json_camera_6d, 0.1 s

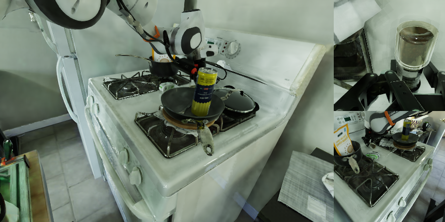R 169 -116 813, 24 72 65, -51 -47 72, 44. Camera 341, 4 -85 -53
{"arm": {"position": [0.169, -0.116, 0.813], "rotation": [-0.825, 0.506, -0.253, -0.510, -0.473, 0.719], "gripper": 0.044}}

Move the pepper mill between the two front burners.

{"arm": {"position": [0.173, -0.119, 0.813], "rotation": [-0.819, 0.521, -0.241, -0.510, -0.468, 0.722], "gripper": 0.003}}
